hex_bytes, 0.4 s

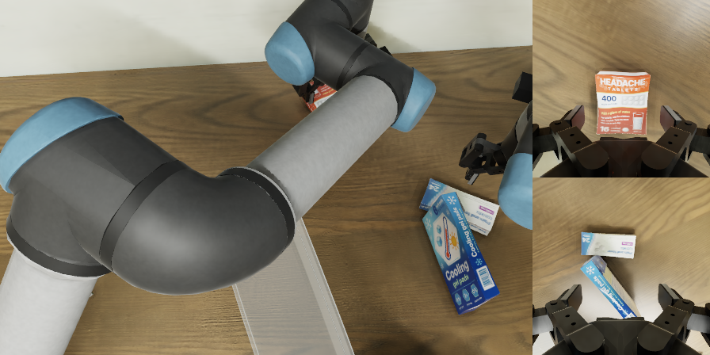R 333 841 368, 0 100 0, 94 0 -35, 85. L 114 973 615, 0 100 0, -88 0 -47, 85. Camera 1038, 0 91 41, 100 0 0

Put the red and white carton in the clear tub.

8008008008008008000057F08019238047FF81E001
